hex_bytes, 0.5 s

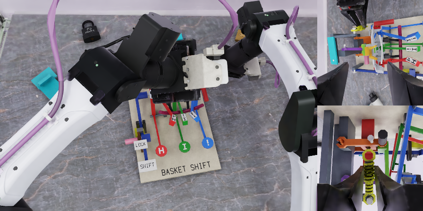R 110 744 453, -55 84 -2, 7 3 -100, 16. L 35 575 339, 60 70 39, 8 44 -90, 60. Camera 868, -1 91 42, 100 1 0

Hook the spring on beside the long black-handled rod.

85180C8647EE7E8809FFF800800800800800800534
